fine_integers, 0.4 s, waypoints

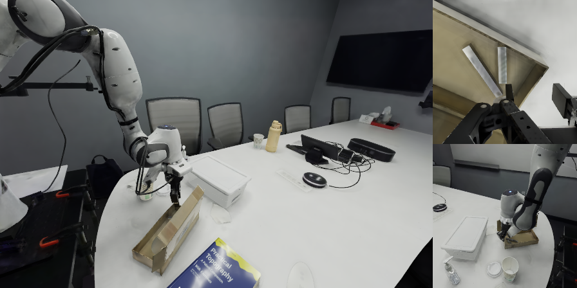R 533 -39 81, 6 -7 -100, 42 91 -4, 49. Camera 350 -624 648, 48 77 -42, 86 -50 6
53280,-3885,8114,6518,29983,-849,4918

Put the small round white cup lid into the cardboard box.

53390,11053,10584,4404,32402,-133,8798
